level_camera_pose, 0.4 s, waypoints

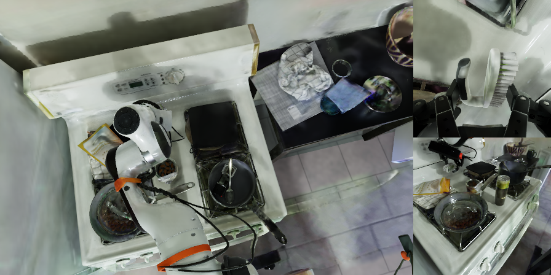R -187 960 339, 4 93 36, -66 -24 71, 65. Camera 1062, 0 96 27, 100 0 0
R453740335504593536434476571065

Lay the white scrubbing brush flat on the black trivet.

R454739331504594534433477570025
